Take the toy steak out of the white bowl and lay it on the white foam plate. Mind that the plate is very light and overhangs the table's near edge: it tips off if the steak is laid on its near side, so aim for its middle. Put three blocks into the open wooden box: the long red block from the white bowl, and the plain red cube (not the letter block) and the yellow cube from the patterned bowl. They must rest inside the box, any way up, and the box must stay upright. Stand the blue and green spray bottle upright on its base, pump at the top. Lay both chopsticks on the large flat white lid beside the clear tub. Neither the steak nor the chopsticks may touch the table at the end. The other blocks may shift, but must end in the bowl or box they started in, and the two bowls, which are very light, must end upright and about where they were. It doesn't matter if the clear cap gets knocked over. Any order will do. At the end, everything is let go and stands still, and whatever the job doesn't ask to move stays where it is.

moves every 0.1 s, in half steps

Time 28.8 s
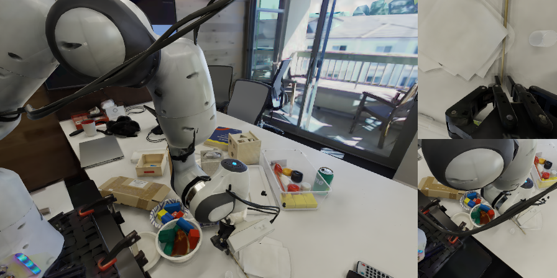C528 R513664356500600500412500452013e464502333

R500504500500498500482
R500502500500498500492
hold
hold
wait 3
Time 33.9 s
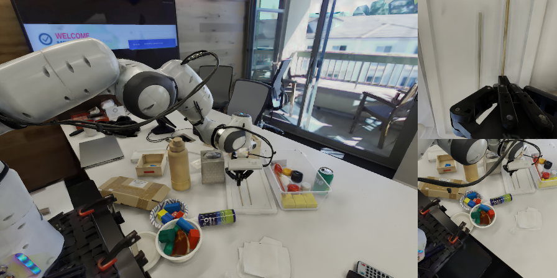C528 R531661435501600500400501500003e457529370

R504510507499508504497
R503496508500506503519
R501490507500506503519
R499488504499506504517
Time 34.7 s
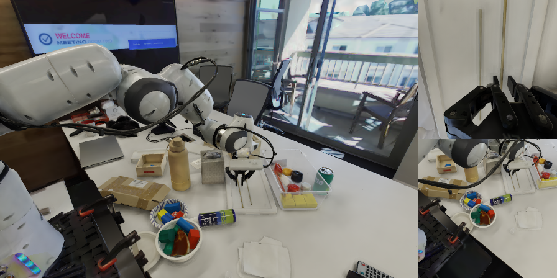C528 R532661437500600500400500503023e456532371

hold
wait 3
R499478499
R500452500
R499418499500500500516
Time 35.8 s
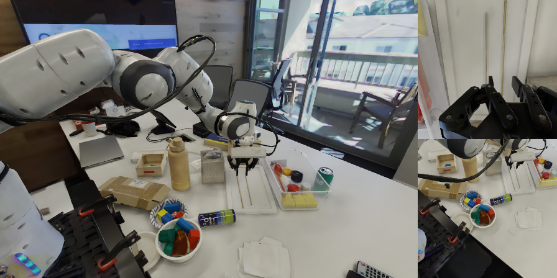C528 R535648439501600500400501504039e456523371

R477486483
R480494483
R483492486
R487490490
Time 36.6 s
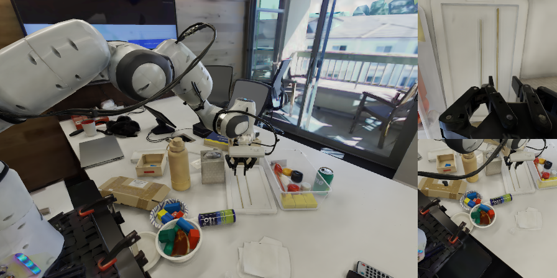C528 R532646436499600500400499504039e456518369

R500504503
R503504503
R504502501
R504502501
R504502501
R504502501
R504502501
R504502501
R504502501
R504502501
R504502501
R503502503
R503502503
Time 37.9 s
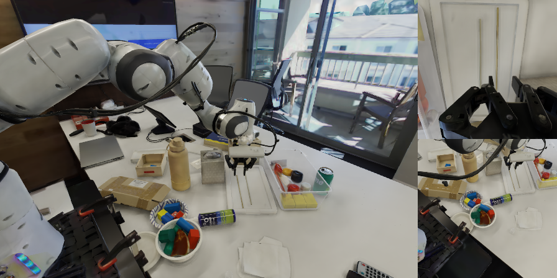C528 R532646436499600500400499503039e456518369

R503504503
R501504501
R501504501
R500504500
hold
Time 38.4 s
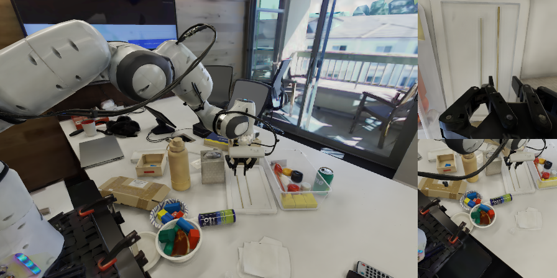C528 R532646436499600500400499503039e456519369

hold
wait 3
R497500492499504501500e499494499
R491500472497514503500e500482494
R480500441494530506500e500462486
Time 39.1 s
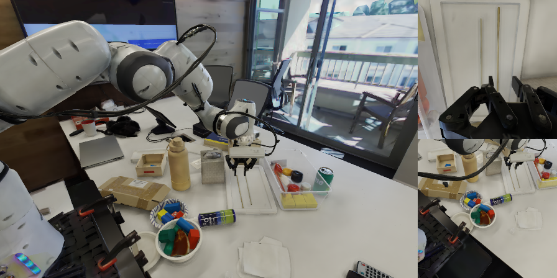C528 R532647436499600500400499504039e456519369

R464498403492548511500e498438476
R445492362487566516500e495410465
R426478330485580519500e488384455
R406466304482592519500e480364446
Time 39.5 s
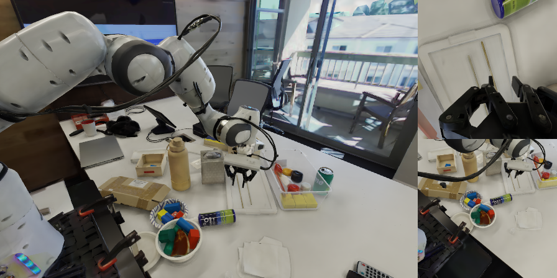C528 R527650419491599495407493535039e457513365

R385456289479602519500e470352439
R365448281478606517500e458346437
R388452340483578511500e460376452
R378448347485578510500e453380454
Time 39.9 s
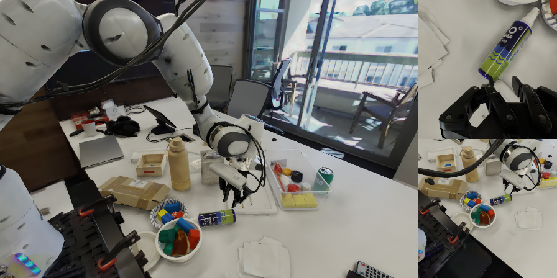C528 R514648391479597492432491573039e456499357

R369448351482584510500e447386454
R356448347479588510500e443388452
R360450354480584509500e443396450
R376450381483570506500e446408455
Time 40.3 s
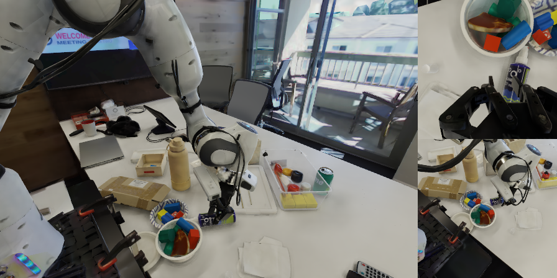C528 R498644371469595492465497594039e452488351

R406456416489552503500e453428465
R439462454494534500500e462446479
R464468479497522497500
R479474490499514496500
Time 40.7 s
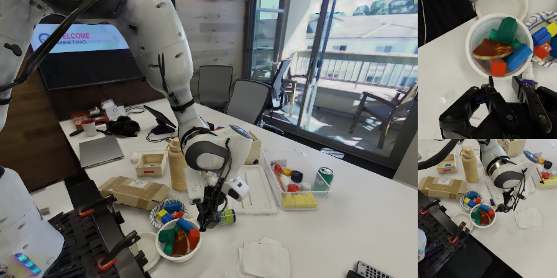C528 R490642364466594493479500598039e449482348

R486480492499512496500
R487482493500510497500
R487482493500510497500
R490482493500506497500
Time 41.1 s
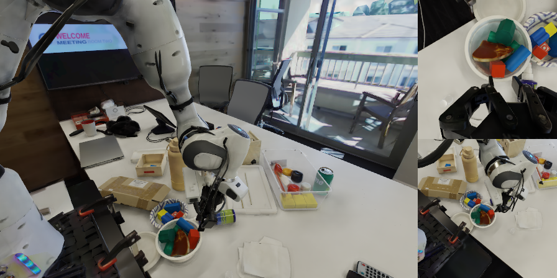C528 R489641363466594494482500598039e448481347

R494486494
R497490497
hold
hold
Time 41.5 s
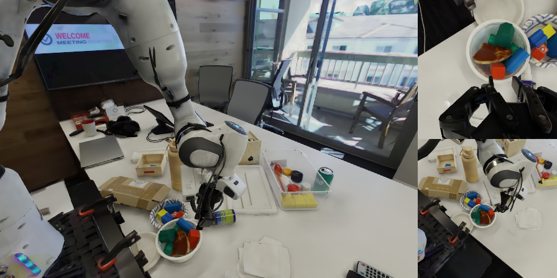C528 R488638363467594494483500599039e446479347

R503506500
R503506500
R503506500
R503506500
R503506500
R503506500
R503506500
R503506500
R503506500
R503504500
R504502501
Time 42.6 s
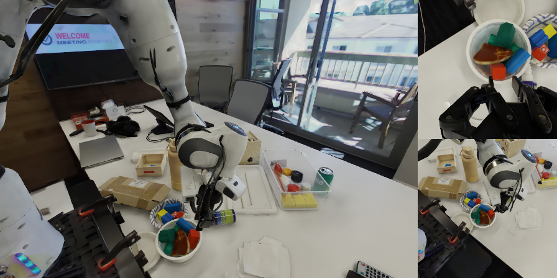C528 R488639363467594494483500599039e446479347

R504500501
hold
hold
hold
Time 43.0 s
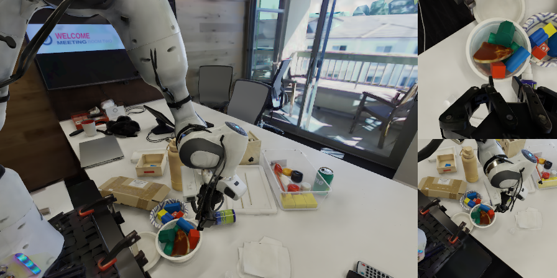C528 R488639363467594494483500599039e446480347

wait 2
R487526496
R474554495499496501500
R472570495
R470576496
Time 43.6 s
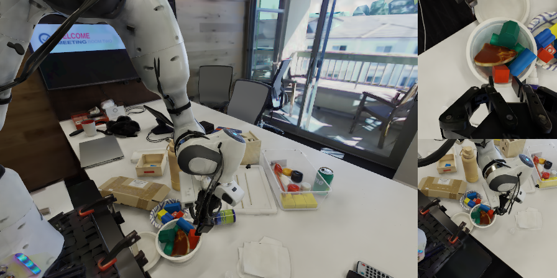C528 R486645361467594493482501598039e448483349

R479554502
R487530507
R497508511
R497506509
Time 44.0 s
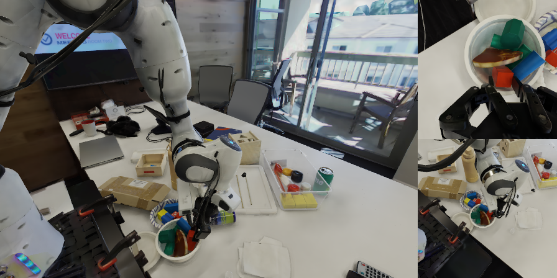C528 R484650361467594492482501598039e451486350

R497504509504500499461
R497504509504500499461
R497504506501500499465
R496506499501500499474
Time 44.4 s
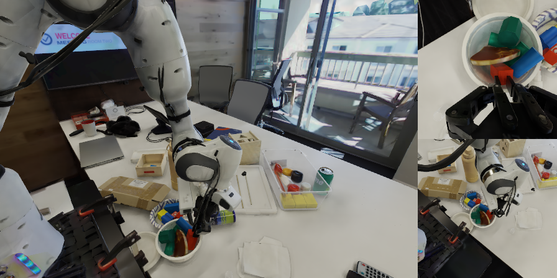C528 R485649362468594493481501598013e451486350

R491506497500500500483
R486510494501500501492
R479506493
R479506493
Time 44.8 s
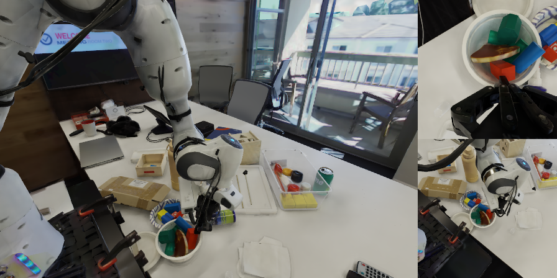C528 R486649363468595494481500598000e451486350

R480506495
R480506495
R482506496
R482506496
R482506496
R480498495
R476490493
R476478493
R476466493
R479448493
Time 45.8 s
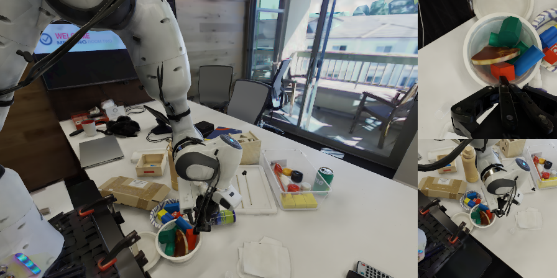C528 R485648362468594494481500598000e450485349

R483432494
R487408496
R489392494
R486370492
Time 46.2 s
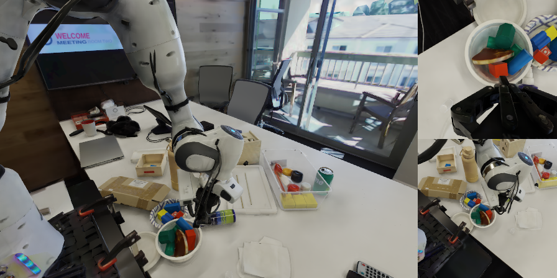C528 R486640363468594495482499598000e445479347

R483354489
R480384489
R479420487
R474456486
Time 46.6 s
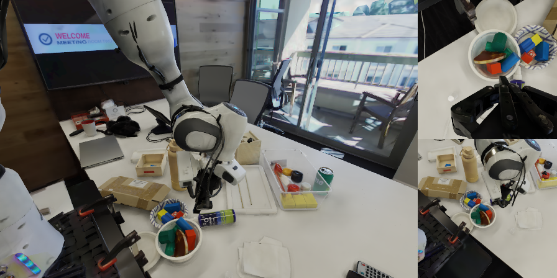C528 R487625363468595496481497598000e438470343

R476480485493500501500
R479488485493500501500
R483488486493502501500
R487486490
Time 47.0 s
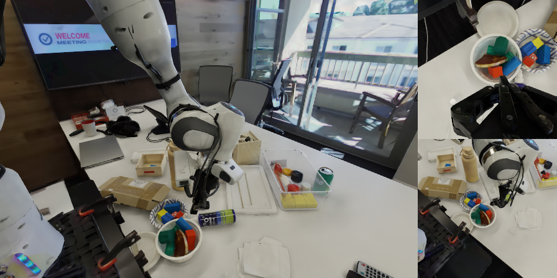C528 R484625362467594494482499598000e436469343

R493484496
R497488497
R499492499
hold
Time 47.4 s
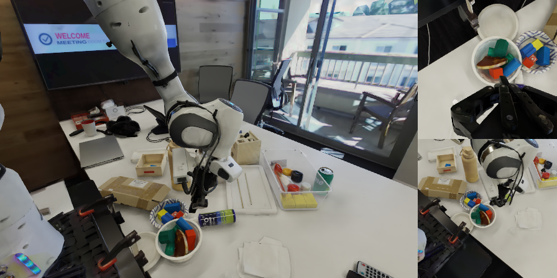C528 R484623362467594494482500598000e435468343

hold
R501504501
R501504501
R501504501
R501504501
R501504501
R501504501
R501504501
R501504501
R501504501
R501504501
R501504501
R503504503
R504502501
R504502501
R506500503
R506500503
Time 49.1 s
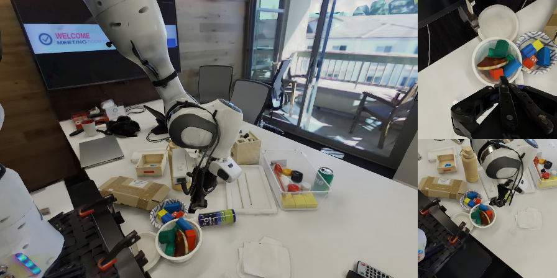C528 R483623361467594494482500598000e435468343

R504500501
hold
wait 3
R500502500500502500500e500500500
R499506499497510500500e501504504
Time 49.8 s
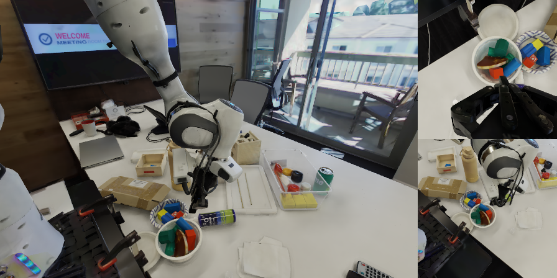C528 R484623361467594494483501598000e435468343

R496510499493522501500e506508508
R494516494486536503500e510512515
R493522493480548503500e513518524
R493528493476560504500e516522532
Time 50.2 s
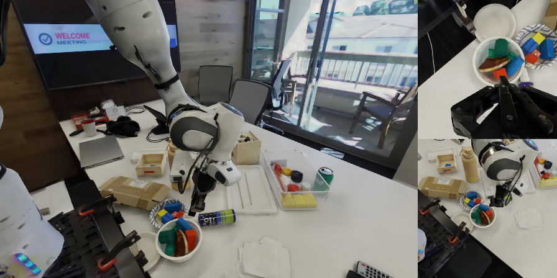C528 R483626360466594493499508600000e436470345

R490532493470568505500e517526537
R490532490468574505500e517530542
R493534487463580503500e517532545
R494532486462582502500e515534548
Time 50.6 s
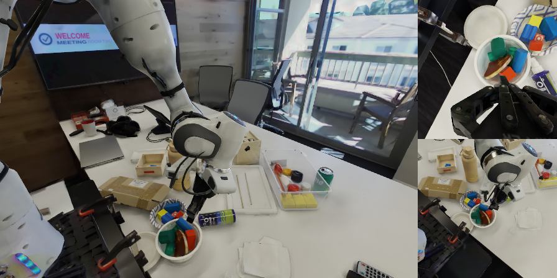C528 R482630359462592491530522593000e438473349

R497530486460582500500e513534547
R498528484460580500500e512534548
R500526486462576499500e507534547
R503522486463570497500e506532545
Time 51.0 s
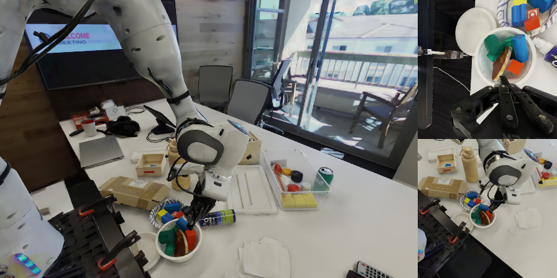C528 R482634356459590488564537568000e440477355

R504518487466564497500e505528541
R503514489470554496500e502524535
R501510493477544497500e500520528
R500506494484532499500e499514521
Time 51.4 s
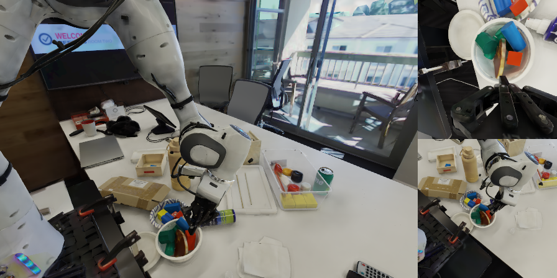C528 R482637354458590486580544541000e441481360

R499502499492520500500e499508513
R497498500496512501500
R496496501499508501500
R496496501500506503500
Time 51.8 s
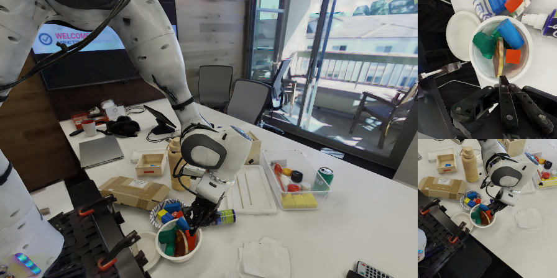C528 R483638353458589485583545533000e441482361

R496496501
R496496501
hold
hold
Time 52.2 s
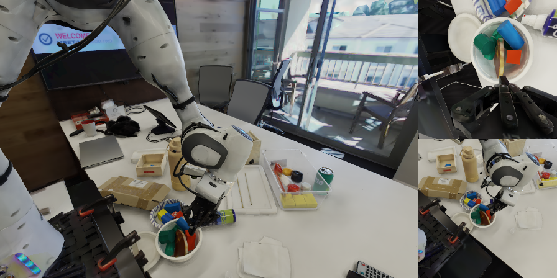C528 R482637354457589486583546531000e440482362

hold
hold
hold
hold
R499520499501500501528
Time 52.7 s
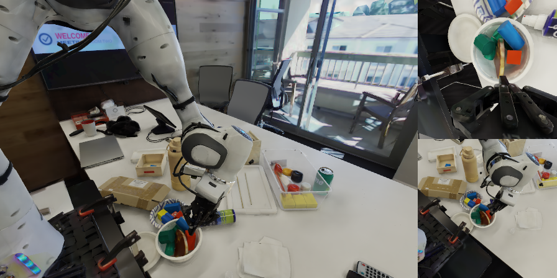C528 R482637354456589486583546531002e441483362

R494540497501500501528
R489554494501500501525
R483562494501498501516
R484564496503496500508
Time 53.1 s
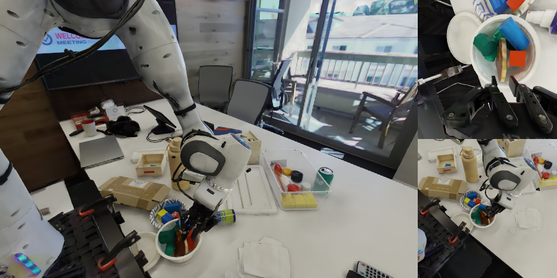C528 R479643352455588485583548530029e442486364

R483562497
R487556499506498497500
R489550500506498497500
R494534500506498497500
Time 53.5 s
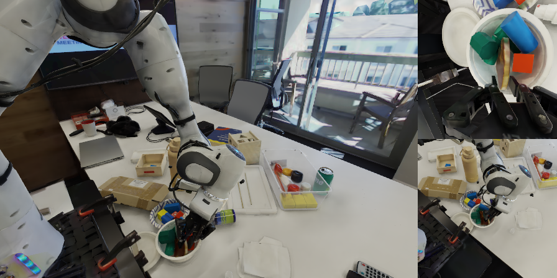C528 R476650351454588485582548530029e445491366

R500522503506498497500
R504512507506500497500
R506506508506500497500
R506506508506500497472
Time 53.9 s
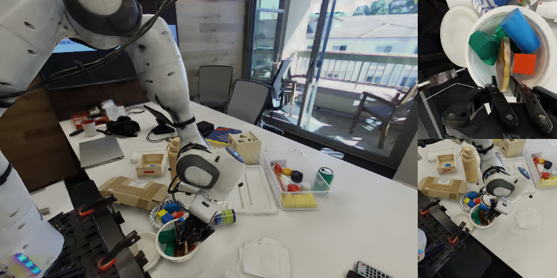C528 R476652351454588485582548530029e446492366

R504506507506498497472
R503504506506498497475
R500502503503500497484
R500502503501500499486
